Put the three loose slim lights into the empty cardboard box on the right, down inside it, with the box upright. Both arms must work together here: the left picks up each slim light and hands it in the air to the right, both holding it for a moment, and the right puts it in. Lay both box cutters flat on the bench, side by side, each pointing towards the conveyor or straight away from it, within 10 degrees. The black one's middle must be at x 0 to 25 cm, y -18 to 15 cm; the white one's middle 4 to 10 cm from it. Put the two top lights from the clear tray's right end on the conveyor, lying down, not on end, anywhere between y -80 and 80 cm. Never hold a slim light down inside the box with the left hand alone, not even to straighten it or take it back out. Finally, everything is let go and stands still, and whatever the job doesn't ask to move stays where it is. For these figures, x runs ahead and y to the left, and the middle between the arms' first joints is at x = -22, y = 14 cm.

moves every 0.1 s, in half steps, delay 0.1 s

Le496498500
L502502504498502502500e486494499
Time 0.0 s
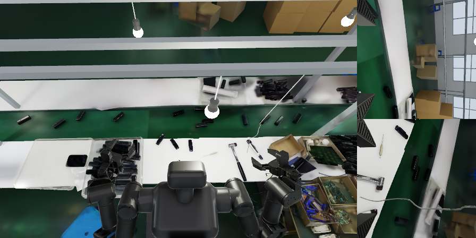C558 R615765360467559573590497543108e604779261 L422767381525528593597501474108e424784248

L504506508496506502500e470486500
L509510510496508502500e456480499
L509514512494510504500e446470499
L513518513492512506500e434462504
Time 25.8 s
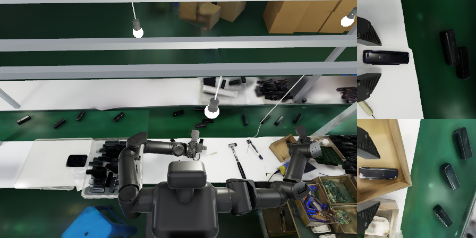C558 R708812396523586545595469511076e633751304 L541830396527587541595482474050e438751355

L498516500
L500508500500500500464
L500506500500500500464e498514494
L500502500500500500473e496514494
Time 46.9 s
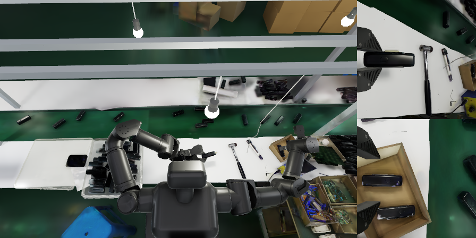C558 R690815387498596529600500507076e633749307 L544801367562573529526516405028e429708357

hold
R494500500e500502498
R482498501500494502500e501504490
R464498502500488504500e503506480
R448498499500484504500e502510470
R432496494500480506500e504510458
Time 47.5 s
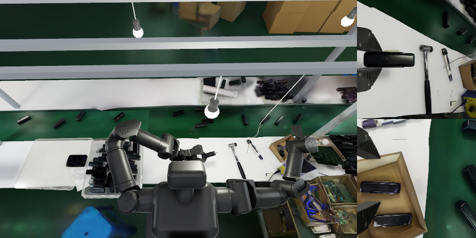C558 R683814387494595529599502514076e633750303 L544801367562573529526516405028e429708357

R415496485500476508500e505510450
R404496473498472508500e505508444
R394492462496470508500e505502440
R385490451494468506500e506494438
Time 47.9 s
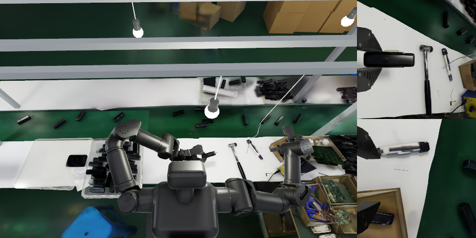C558 R663812384482595527594508534076e634751293 L544801367562573529526516405028e429708357

R380488441490466507500e506488438
R380488429488466507500e505482440
R381486421488466507500e505478442
R389488414486468507500e505474446
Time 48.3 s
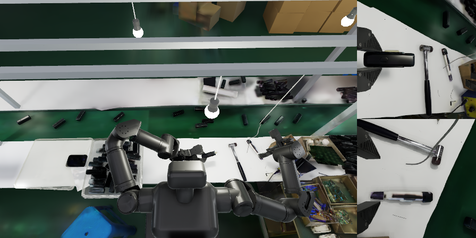C558 R637808371472595515582516555076e635748282 L544801367562573529526516405028e429708357

R399488414486470505500e503472454
R413490419486474503500e502474462
R430492428486478503500e502476470
R449494445490484503500e501480478
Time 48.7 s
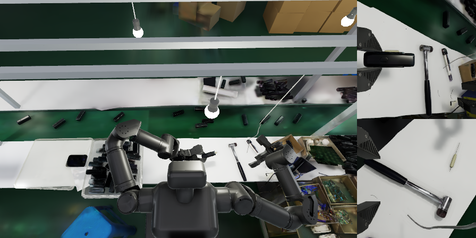C558 R618806355467594499569524568076e636743274 L544801367562573529526516405028e429708357

R472496466494490502500e501488486
R491498484e500496492
hold
hold
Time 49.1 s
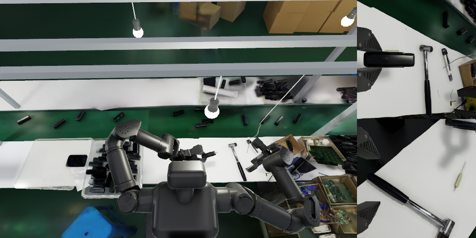C558 R614805350466594495565527571076e636741272 L544801367562573529526516405028e429708357

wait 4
R491500511502496498500e502500508
R462500538510478497500e508494532
R424496570518456495500e516484561
R387490589526440493500e519470589
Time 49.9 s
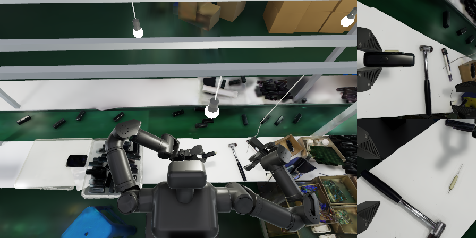C558 R607805358468595497555521581076e638738279 L544801367562573529526516405028e429708357

R359484590532428494500e518452603
R342478573532424496500e512434607
R342476545530428496500e504414606
R357478516526436497500e495400592
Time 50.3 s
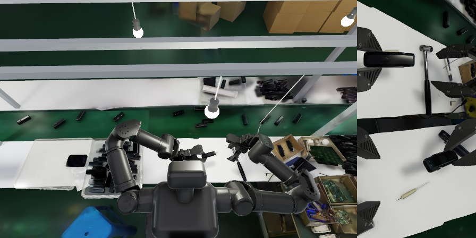C558 R575801374471595505507497600076e640727297 L544801367562573529526516405028e429708357

R381484491520448499500e486394573
R408490475514460501500e481394553
R440488473512472501500e478396533
R469490478508484500500e481420517
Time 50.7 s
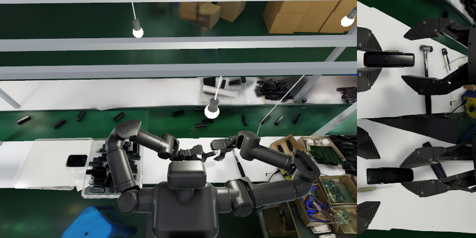C558 R554798370467594507477485596076e637709309 L544801367562573529526516405028e429708357

R489496487504494498500e488454507
R498498496e494480502
hold
hold
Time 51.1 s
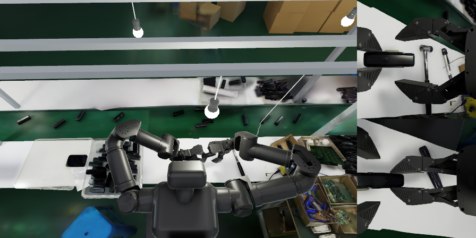C558 R553798368468594507474484595076e635701311 L544801367562573529526516405028e429708357

hold
hold
R500498500500500502460
R500498500500500502460
R500498500500500500460
